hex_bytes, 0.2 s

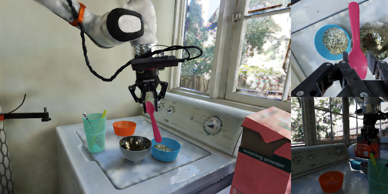R 25 144 590, 16 98 6, -97 17 -19, 33. Camera 348, 1 17 98, 100 -6 0

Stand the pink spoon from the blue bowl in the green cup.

7BE9106FE7FF7609B2FFD
